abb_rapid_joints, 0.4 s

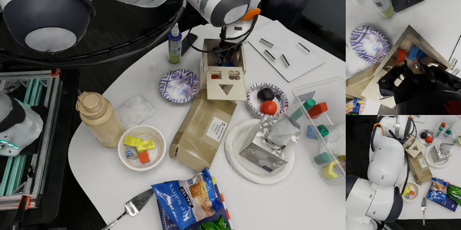R joints -1 51 24 -78 -24 125 86, 706 205 101, 0 -1 -100, 85 53 -1, 38. Camera 479 -322 739, 3 45 -89, 100 -7 0
MoveAbsJ [-1.5,51.3,24.3,-77.9,-23.5,124.7,85.8], vmax, fine, tool0;
g_MoveTo 37.8;

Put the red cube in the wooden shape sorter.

MoveAbsJ [-6.6,39.6,27.7,-84.3,-18.6,119.1,83.5], vmax, fine, tool0;
g_MoveTo 38.1;
